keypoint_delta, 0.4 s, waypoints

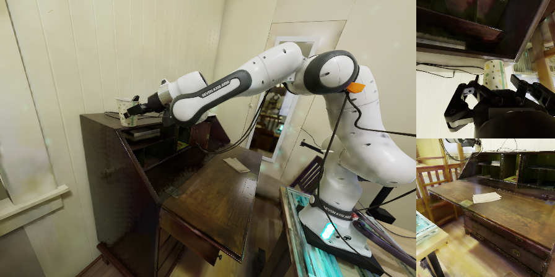R -306 141 562, -83 54 15, -18 1 -98, 88. Camera 435, 5 32 94, 99 -17 0

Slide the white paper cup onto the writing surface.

R482504502494504454510502542
